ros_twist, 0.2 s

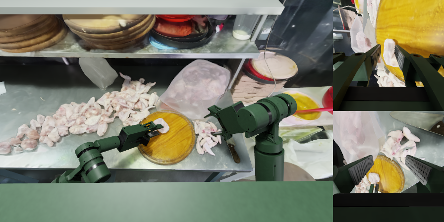R 457 -195 137, 37 21 -91, -79 -45 -43, 74. L 468 40 75, 52 -59 -62, -41 46 -79, 34. Base. Head 0 55. Camera 113 1 742, 57 0 -82, -1 -100 0

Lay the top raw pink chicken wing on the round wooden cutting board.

right_twist: {linear: {x: 0.000, y: 0.000, z: 0.000}, angular: {x: 0.00, y: 0.00, z: 0.00}}
right_gripper: {position: 0.074}
left_twist: {linear: {x: -0.035, y: 0.043, z: 0.038}, angular: {x: 0.01, y: -0.02, z: -0.01}}
left_gripper: {position: 0.036}
cmd_vel: {linear: {x: 0.000, y: 0.000}, angular: {z: 0.00}}
head: {pan: 0.00, tilt: 0.00}
